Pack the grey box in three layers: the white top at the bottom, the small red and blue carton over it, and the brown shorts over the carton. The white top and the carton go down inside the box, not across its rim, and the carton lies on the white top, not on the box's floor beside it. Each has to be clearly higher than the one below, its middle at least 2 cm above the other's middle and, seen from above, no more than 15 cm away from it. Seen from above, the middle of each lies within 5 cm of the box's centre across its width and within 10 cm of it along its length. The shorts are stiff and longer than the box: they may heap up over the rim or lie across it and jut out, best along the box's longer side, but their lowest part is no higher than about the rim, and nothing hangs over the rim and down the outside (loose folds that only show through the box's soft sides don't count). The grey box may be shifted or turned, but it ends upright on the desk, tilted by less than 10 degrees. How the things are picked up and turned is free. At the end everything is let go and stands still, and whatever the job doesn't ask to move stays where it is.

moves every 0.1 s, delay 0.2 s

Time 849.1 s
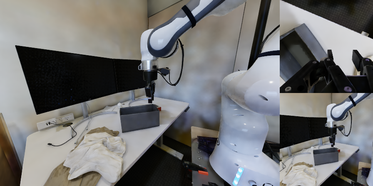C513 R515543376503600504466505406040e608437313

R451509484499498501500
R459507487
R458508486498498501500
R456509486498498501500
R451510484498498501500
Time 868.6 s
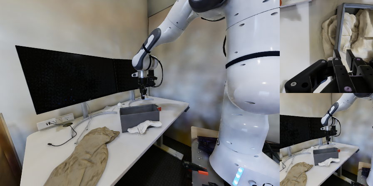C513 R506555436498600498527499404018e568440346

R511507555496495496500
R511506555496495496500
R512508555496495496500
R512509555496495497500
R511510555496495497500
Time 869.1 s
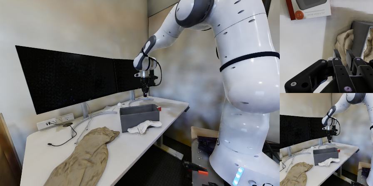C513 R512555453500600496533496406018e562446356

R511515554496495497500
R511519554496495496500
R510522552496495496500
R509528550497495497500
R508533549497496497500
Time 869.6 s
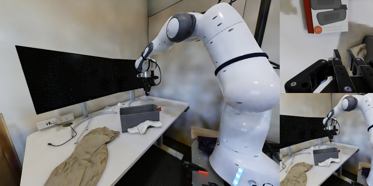C513 R518557470502600493539493408018e559455368

R507536546497497498500
R506537541497497498500
R504536535497497498500
R503533529497498498500
R501528524497498498500
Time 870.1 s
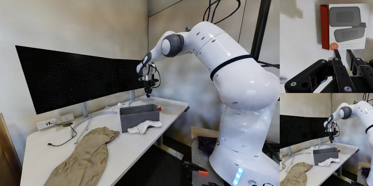C513 R522567484504600492543491410018e556468380

R500523520
R499517514
R499515512
R500514510
R500514509
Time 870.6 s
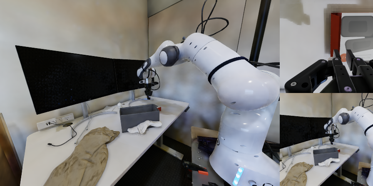C513 R524574491505599490544489411018e556478387

R501514508
R501515508
R501515508498499499500
R501513506
R500511504
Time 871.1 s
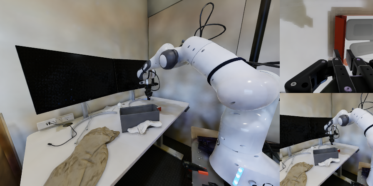C513 R524577494505599490545489411018e556482389

R500509503
R499507502
R499507501
R500506502
R500505502
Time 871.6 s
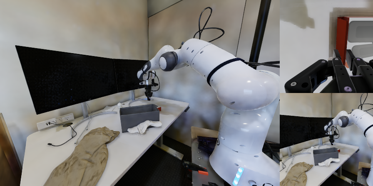C513 R524578495505599490545488412018e556484390

R500502502
hold
hold
hold
hold
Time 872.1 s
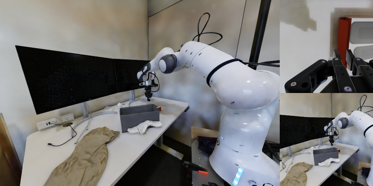C513 R524580495506599489546487412018e556487391

hold
R501500498
R501500498
R501500498
R501500498
R501500498
R501500498
R501500498
R501500498
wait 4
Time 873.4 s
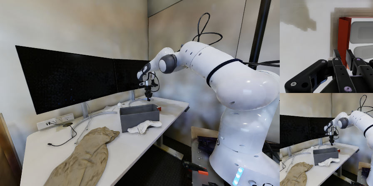C513 R524580495506599489545487412018e556487391

hold
hold
hold
hold
hold
hold
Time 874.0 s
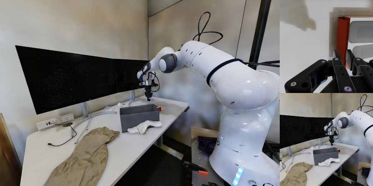C513 R524579495505599488545487412018e556486391

hold
R499511501
R499520500
R499529498499500499500
R499535498
R500536501
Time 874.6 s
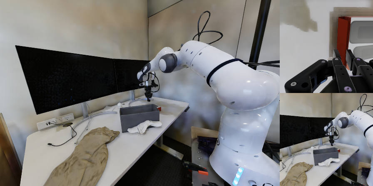C513 R524582494506599488545487412018e556487391

R500534503
R501530503
R501525502
R501519502
R502515500
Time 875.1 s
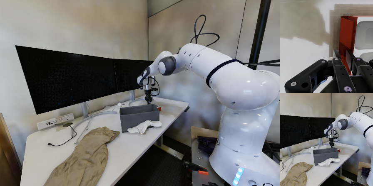C513 R524592493506599487545486412018e555490392

R503513499
R503512498
R503511498
R503507496499500500491
R504503494499500500491
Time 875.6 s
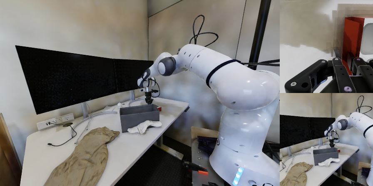C513 R525597492507599488545486412018e555491392

R504500494500500500494
R503501495500500500489
R503504497500499500491
R502505498500499500492
R502506499500499500493
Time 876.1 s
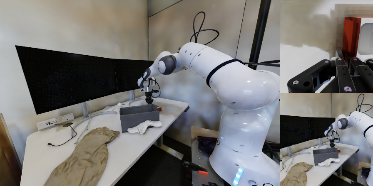C513 R526597490507599487545486412009e555489391

R502506499500499500493
R502506499
R501506499
R501506499
R501506499
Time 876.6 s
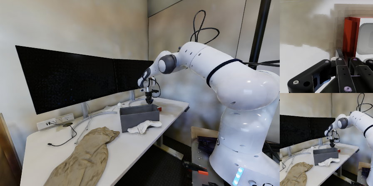C513 R526596490507599488545486412008e555488391

R501506499
R501506499
R501506499
R501506499
R501506499
R501506499
R501506499
R501506499
R501496499
R501485499
R501464499
R501444500
R502428498
R502419497
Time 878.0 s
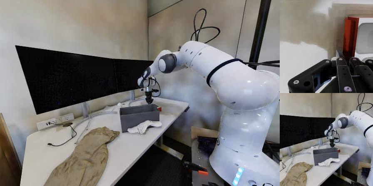C513 R526593490507599489545487412006e555486390

R501421491498504501500
R500426487497508502500
R498434480497515503497
R496441474496521504497
R493445468495525506500
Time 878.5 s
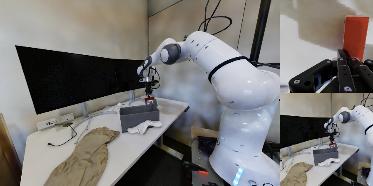C513 R524567489505599488542488410004e558474385

R490446464495527507500
R490446461495528508500
R490446460495528508498
R489449457495528508498
R489451456495528508498
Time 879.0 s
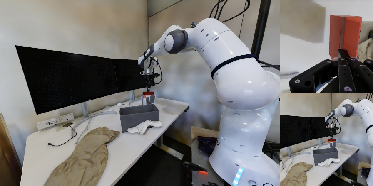C513 R521549480495599486515487402003e561462377

R488457454495528508498
R487461454496529508498
R486467454497529509498
R485472453497529509498
R485477452497528509498
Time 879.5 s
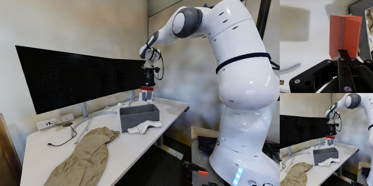C513 R516534465483597485483482403003e566449363

R485481451498528509498
R490485464499521507498
R489487463498521507498
R488489462498522508498
R488490470499519508498
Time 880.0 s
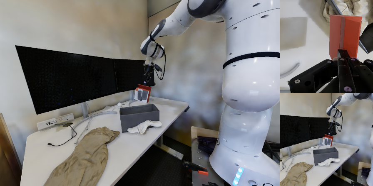C513 R511530449473596490455478413003e574440348

R486490466499519508498
R485489463499521508498
R487489469499519507498
R486488466498520508498
R485488464498522508498
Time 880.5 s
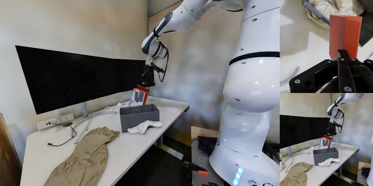C513 R506531436466594495438474426003e581436336

R487488471498519507498
R485488468499520508498
R485487467499520508498
R486487472499519508498
R487487473498517507498
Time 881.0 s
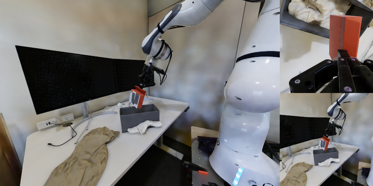C513 R502531423461592502424469442003e588434326

R488486478498516507498
R489486482498514506498
R489486486499513506498
R489486489499511506498
R491486495499508505498
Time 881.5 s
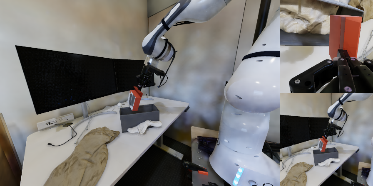C513 R499531411458590509417465457003e594434317

R491486498499507505498
R491486499499506505498
R490486499499506505498
R489487497499506505498
R488486496499507504498
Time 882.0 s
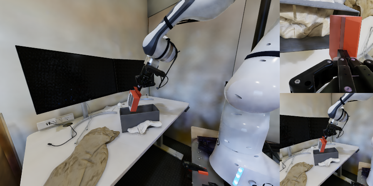C513 R498532407457589512414463464003e596435313

R489486498499506504498
R490486501499504504498
R492486505499503504498
R492486507499502503498
R492486507499502503498
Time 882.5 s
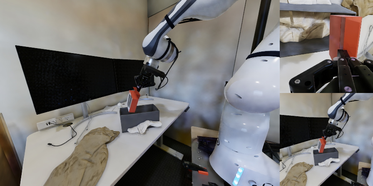C513 R497532404456589514413462468003e597435311

R492486507499502503498
R492486507499502503498
R493489507
R495493505
R498498503
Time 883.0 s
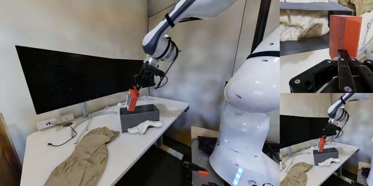C513 R496529405454588515413460470003e597435311

R500502501
R501504500
R500504500
R500502500
hold
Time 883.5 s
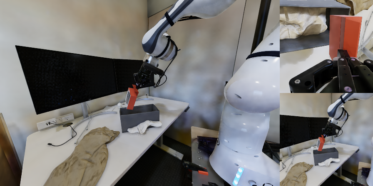C513 R495528406454587515414459471003e597435311

hold
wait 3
R499510499
R498519498
R498526498
R498530498
